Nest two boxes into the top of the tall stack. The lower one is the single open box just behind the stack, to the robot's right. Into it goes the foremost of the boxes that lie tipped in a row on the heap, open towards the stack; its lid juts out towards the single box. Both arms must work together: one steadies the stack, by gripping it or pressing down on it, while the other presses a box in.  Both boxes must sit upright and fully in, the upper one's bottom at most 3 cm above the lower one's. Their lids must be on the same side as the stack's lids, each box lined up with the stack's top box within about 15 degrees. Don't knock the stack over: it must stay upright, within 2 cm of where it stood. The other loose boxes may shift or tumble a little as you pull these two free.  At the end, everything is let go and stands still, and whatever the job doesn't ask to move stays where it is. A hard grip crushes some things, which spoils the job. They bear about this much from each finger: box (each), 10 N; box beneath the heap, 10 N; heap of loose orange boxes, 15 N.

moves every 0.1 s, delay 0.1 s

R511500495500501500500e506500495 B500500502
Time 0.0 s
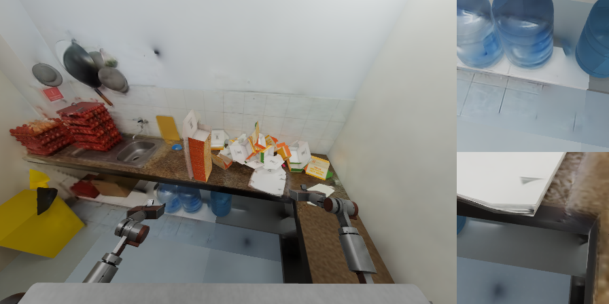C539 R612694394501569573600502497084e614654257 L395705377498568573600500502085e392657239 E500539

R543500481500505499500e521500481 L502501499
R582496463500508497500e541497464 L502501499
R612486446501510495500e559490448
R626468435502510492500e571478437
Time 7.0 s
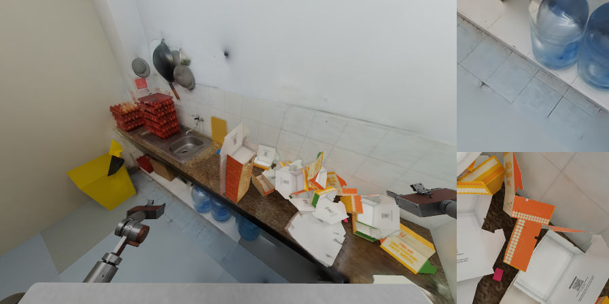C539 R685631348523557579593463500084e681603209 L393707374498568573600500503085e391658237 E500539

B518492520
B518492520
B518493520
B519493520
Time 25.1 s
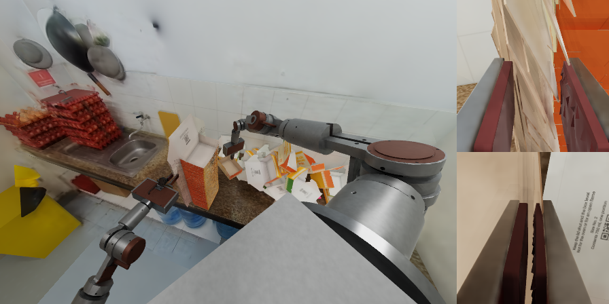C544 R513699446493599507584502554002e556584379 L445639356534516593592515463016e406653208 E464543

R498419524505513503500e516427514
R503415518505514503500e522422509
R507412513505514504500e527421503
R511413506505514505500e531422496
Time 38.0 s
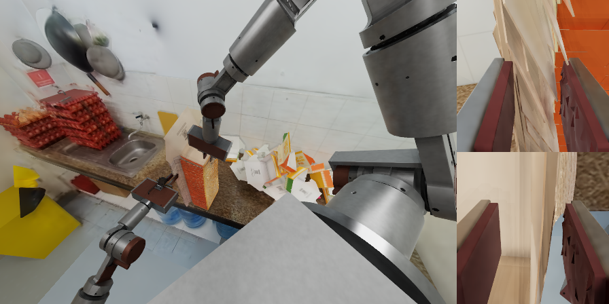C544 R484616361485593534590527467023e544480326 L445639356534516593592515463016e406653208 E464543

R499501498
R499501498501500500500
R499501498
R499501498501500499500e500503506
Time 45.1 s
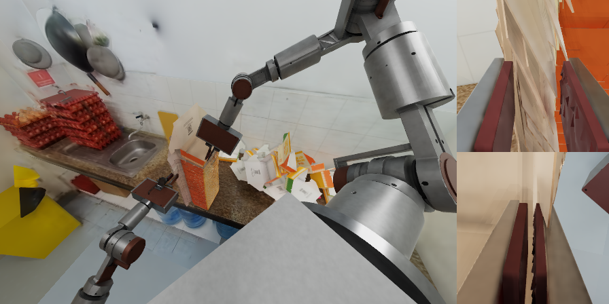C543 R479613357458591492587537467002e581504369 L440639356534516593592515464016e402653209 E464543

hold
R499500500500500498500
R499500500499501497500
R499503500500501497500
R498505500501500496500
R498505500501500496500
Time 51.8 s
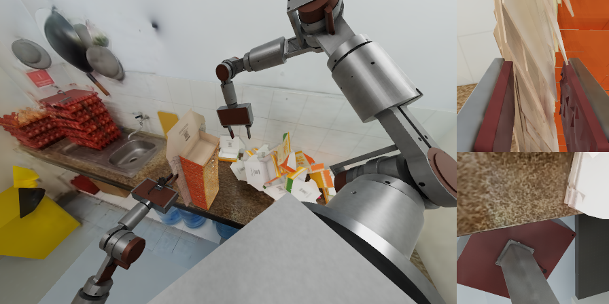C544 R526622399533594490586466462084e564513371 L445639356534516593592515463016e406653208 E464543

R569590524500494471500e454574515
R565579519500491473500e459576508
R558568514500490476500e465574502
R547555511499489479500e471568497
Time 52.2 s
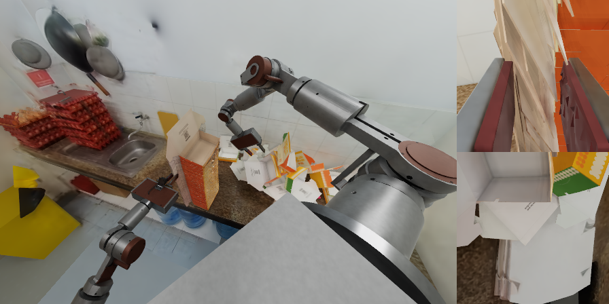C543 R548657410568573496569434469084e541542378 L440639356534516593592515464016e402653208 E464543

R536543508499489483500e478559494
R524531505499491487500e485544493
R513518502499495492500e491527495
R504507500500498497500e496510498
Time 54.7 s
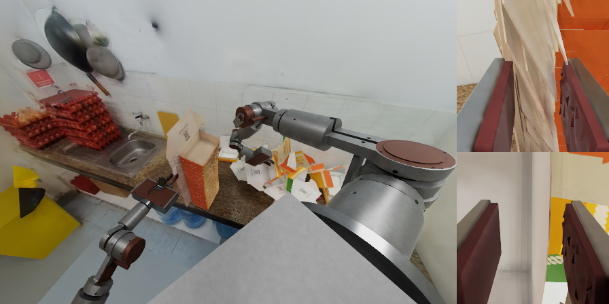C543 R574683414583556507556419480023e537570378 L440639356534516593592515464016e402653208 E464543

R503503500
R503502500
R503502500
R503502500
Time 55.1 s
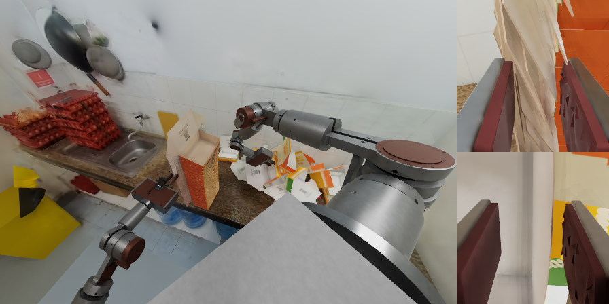C543 R575684414583556507556420480023e537570378 L440639356534516593592515464016e402653208 E464543

R503502500
R503502500
R502502500
R502502500
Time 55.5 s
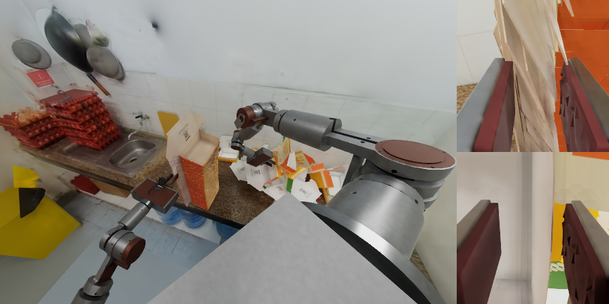C543 R576684414583556507556420480023e538571378 L440639356534516593592515464016e402653208 E464543

R502502501
R502502501
R503502500
R503502500
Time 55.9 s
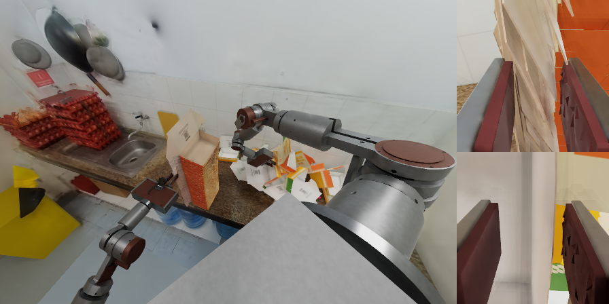C543 R577685414583556507556419480023e538571379 L440639356534516593592515464016e402653208 E464543

R502501500
hold
hold
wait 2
R500501501500500500490
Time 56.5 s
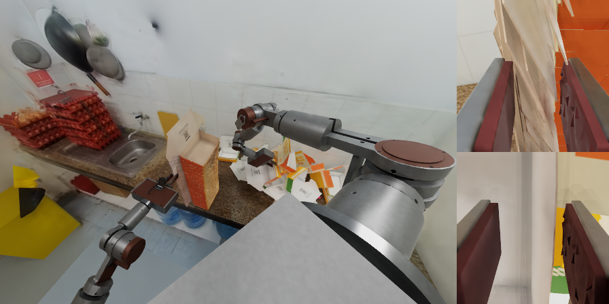C543 R578686414583556507556419480023e539572379 L440639356534516593592515464016e402653208 E464543

R500501500500500500490
R500500500500500500495
hold
hold
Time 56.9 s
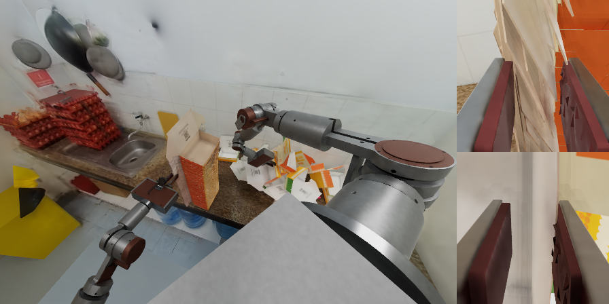C543 R578686414583556507556419480014e539572379 L440639356534516593592515464016e402653208 E464543

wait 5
R500500500500500500492
R500500500500500500492
hold
hold
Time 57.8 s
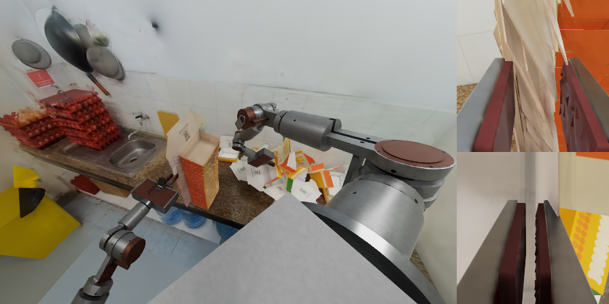C543 R578686414583556507556419480003e539572379 L440639356534516593592515464016e402653208 E464543

hold
hold
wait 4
R500501500500500500521
R500501500500500500521
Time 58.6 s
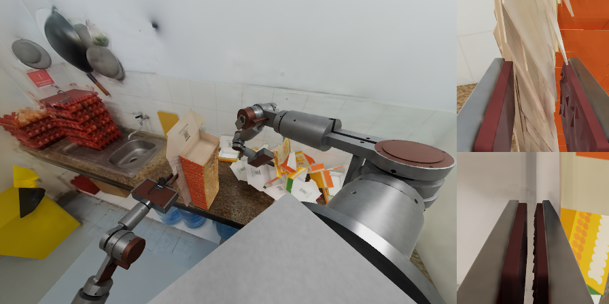C543 R578686414583556507556419480009e539572379 L440639356534516593592515464016e402653208 E464543

R501500500500500500508
hold
hold
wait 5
R500500500500500500482
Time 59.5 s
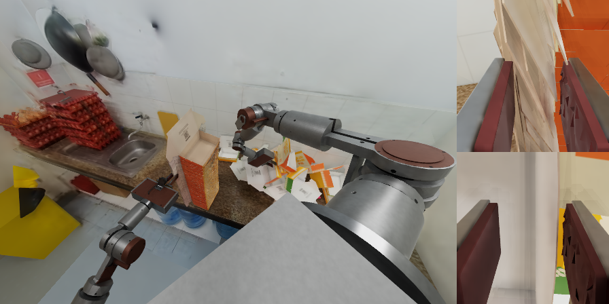C543 R578686414583556507556419480023e539572379 L440639356534516593592515464016e402653208 E464543

R499500500500500500482
R499501500500500500495
hold
hold
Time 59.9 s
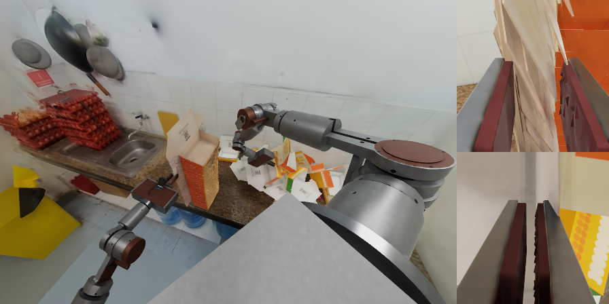C543 R578686414583556507556419480003e539572379 L440639356534516593592515464016e402653208 E464543

hold
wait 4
R500500500500500500521
R500500500500500500521
R500500500500500500508
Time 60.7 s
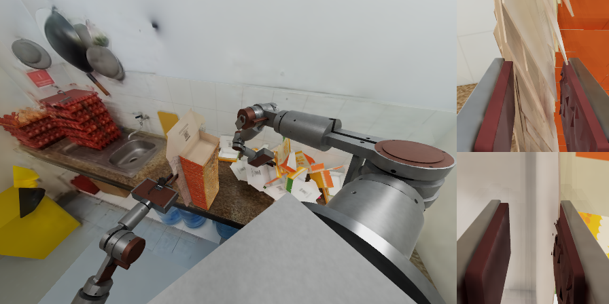C543 R578686414583556507556420480019e539572379 L440639356534516593592515464016e402653208 E464543

hold
hold
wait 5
R500500500500500500482
R500500500500500500482
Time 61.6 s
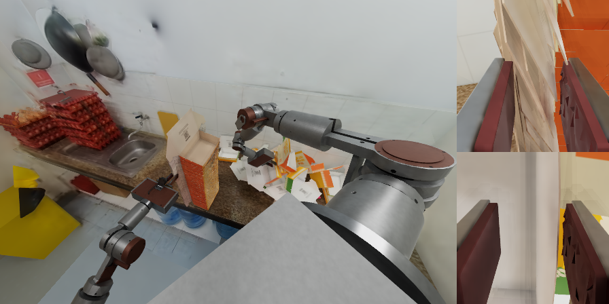C543 R578686414583556507556420480017e539572379 L440639356534516593592515464016e402653208 E464543

R500500500500500500495
hold
hold
hold
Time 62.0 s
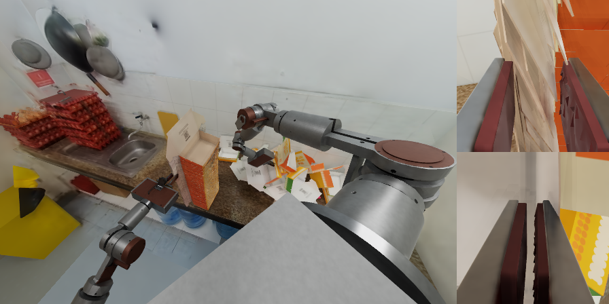C543 R578686414583556507556420480003e539572379 L440639356534516593592515464016e402653208 E464543

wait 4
R500501500500500500521
R500501500500500500521
R500500500500500500508
hold
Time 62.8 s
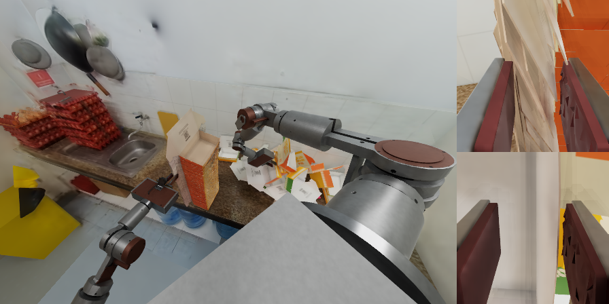C543 R578686414583556507556420480023e539572379 L440639356534516593592515464016e402653208 E464543

hold
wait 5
R500500500500500500482
R500500500500500500482
R500500500500500500495
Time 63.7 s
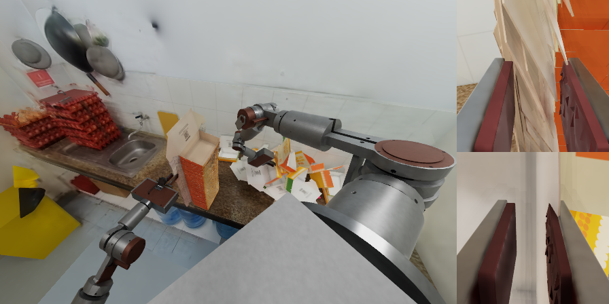C543 R578686414583556507556420480007e539572379 L440639356534516593592515464016e402653208 E464543

R500500500
hold
hold
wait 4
R500501500500500500521
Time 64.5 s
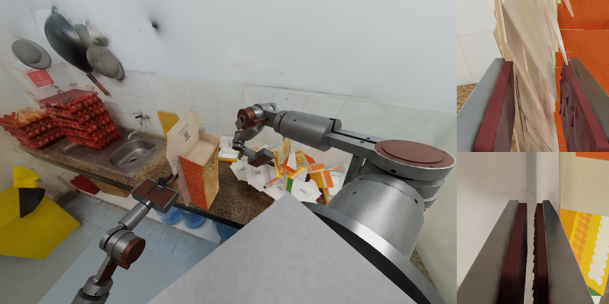C543 R578686414583556507556420480002e539572379 L440639356534516593592515464016e402653208 E464543

R500501500500500500521
R500500500500500500507
hold
hold
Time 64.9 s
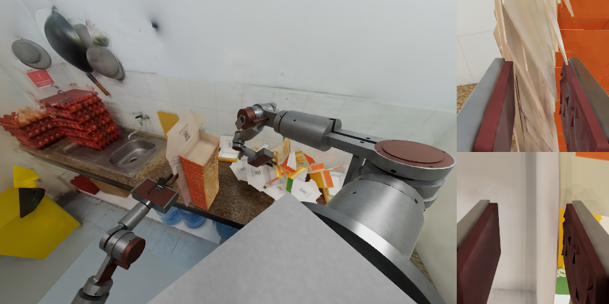C543 R578686414583556507556420480023e539572379 L440639356534516593592515464016e402653208 E464543

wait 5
R500500500500500500482
R500500500500500500482
R500501500500500500495
hold
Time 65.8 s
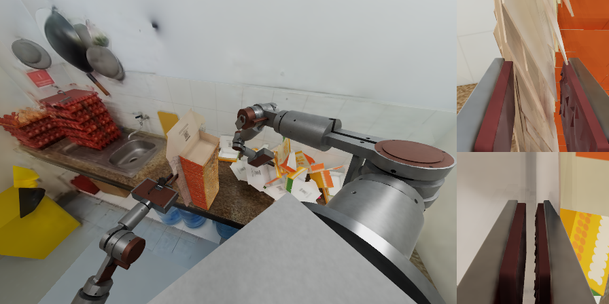C543 R578686414583556507556420480003e539572379 L440639356534516593592515464016e402653208 E464543

hold
hold
hold
hold
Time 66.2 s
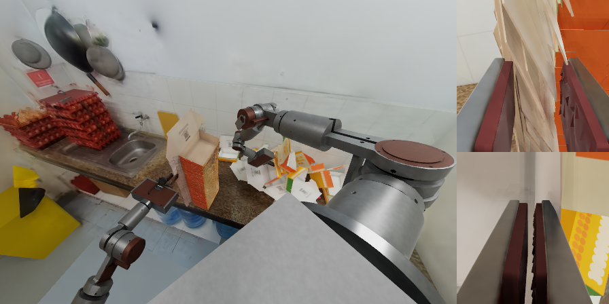C543 R578686414583556507556420480002e539572379 L440639356534516593592515464016e402653208 E464543

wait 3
R497498499
R495496498
R491493498
R487491497
R478478492501500504500
R469466487501500508500
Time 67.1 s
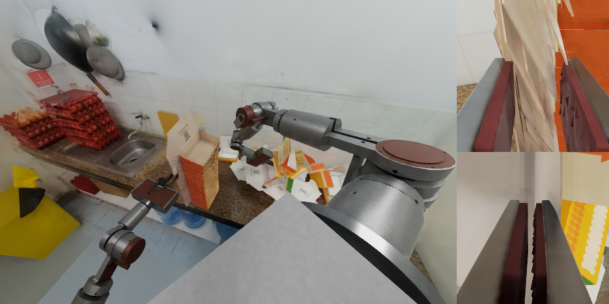C543 R575682413583556507556419480002e537567378 L440639356534516593592515464016e402653208 E464543

R469456486502500514500
R475454484502501518500
R477452485503501519500
R477452484503501518500
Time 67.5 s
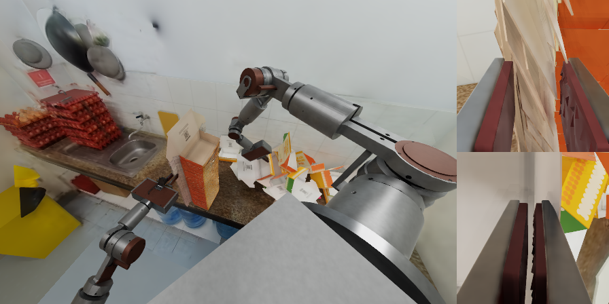C543 R563665405569572508571433478002e540539376 L440639356534516593592515464016e402653208 E464543

R478452483503501518500
R478453482503501519500
R478453481502501519500
R478453480502501518500
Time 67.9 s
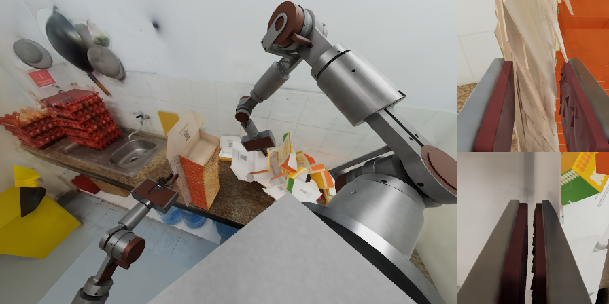C543 R554645398548587510586455475002e555510370 L440639356534516593592515464016e402653208 E464543

R479453479503501518500
R479454478503501519500
R480454478503501519500
R480453478503501518500
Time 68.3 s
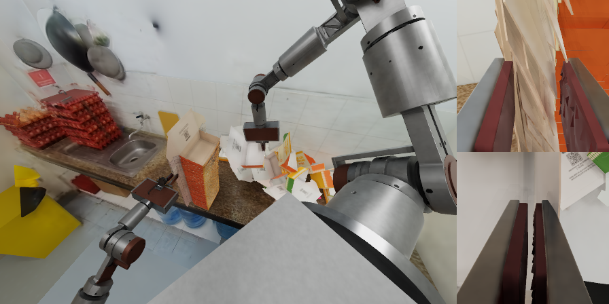C543 R546626388524596513594480473002e576491358 L440639356534516593592515464016e402653208 E464543

R479453478503500518500
R479453478502500518500
R480453478502501519500
R480454478503501519500
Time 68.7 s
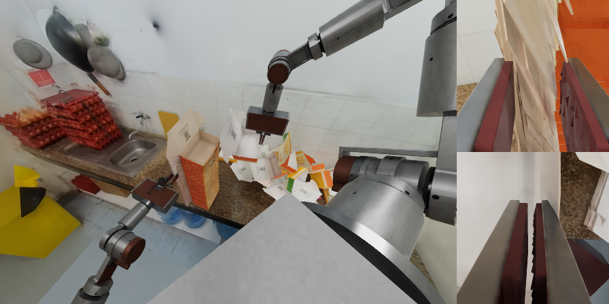C543 R537607378498599516596507472002e598482345 L440639356534516593592515464016e402653209 E464543

R488473488502501511500
R496492497
hold
hold
